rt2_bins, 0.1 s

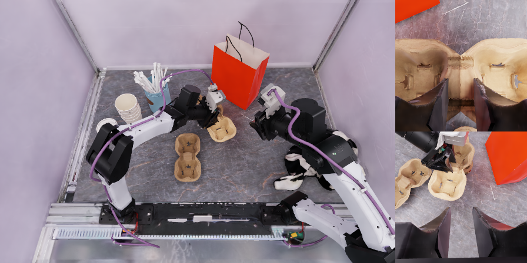R 225 -152 322, 71 57 -41, 66 -74 11, 30. L 353 -36 133, 36 -76 -54, -90 -43 1, 29. Camera -172 4 953, 49 3 -87, 1 -100 -3

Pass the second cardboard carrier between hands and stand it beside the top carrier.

0 125 130 122 126 129 137 167 119 123 127 128 128 119 206
